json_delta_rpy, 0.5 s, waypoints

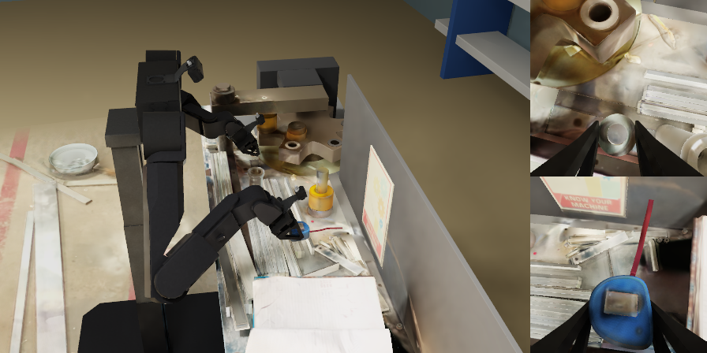R 339 -268 217, 66 9 -74, 13 -99 -1, 53. L 296 294 131, 57 14 -81, 24 -97 0, 36. Camera 68 -1545 1286, 12 82 -56, 99 -14 0

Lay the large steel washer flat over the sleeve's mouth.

{"right": {"position": {"x": -1.3, "y": -109.3, "z": 13.8}, "rotation": {"roll": -0.5, "pitch": -0.3, "yaw": -13.6}, "grip": 0.12}, "left": {"position": {"x": -4.2, "y": -69.4, "z": 34.9}, "rotation": {"roll": -0.1, "pitch": -1.6, "yaw": -10.5}, "grip": 0.00}}
